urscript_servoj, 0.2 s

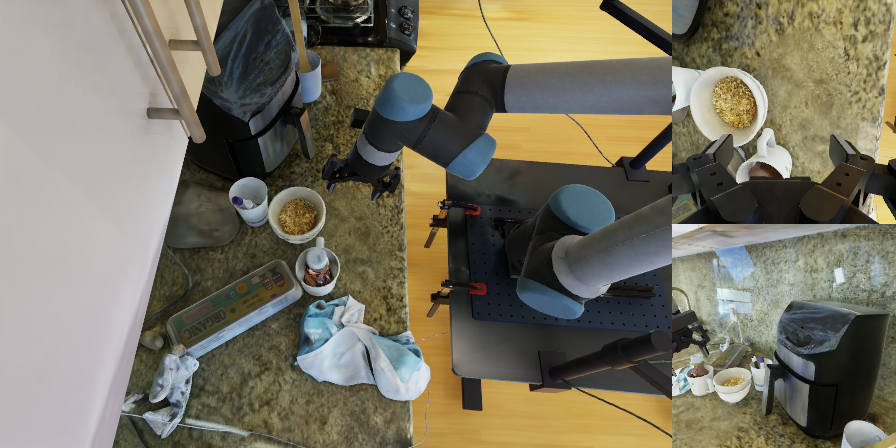R joints -202 -101 127 -129 -85 68, 450 -18 196, 24 0 -97, -97 0 -24, 84. Camera 452 443 949, 3 -45 -89, -100 -7 0
servoj([-3.5342, -1.7653, 2.2171, -2.2468, -1.4831, 1.1913])
rq_move(2)

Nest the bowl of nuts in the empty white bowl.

servoj([-3.5497, -1.8304, 2.2072, -2.1713, -1.4798, 1.1761])
rq_move(0)
